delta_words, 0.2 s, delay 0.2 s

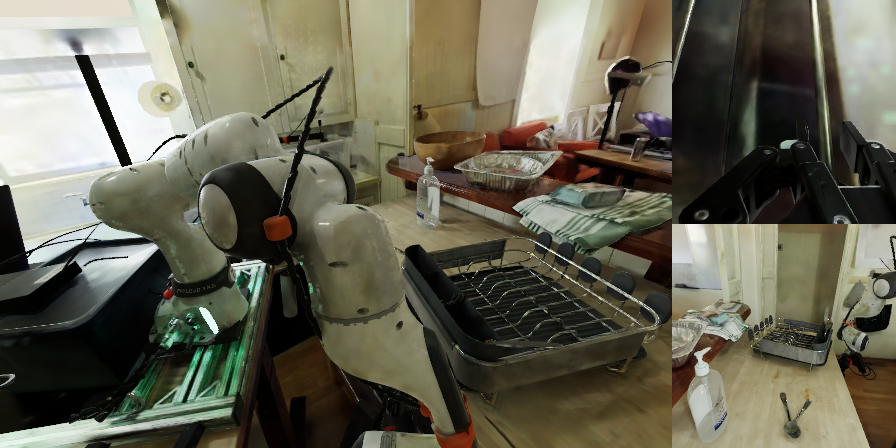R 84 635 412, 21 30 93, 41 -89 20, 30. Camera 514, -5 43 90, 99 11 0

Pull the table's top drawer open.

R right 0 tipaway 0 close 30
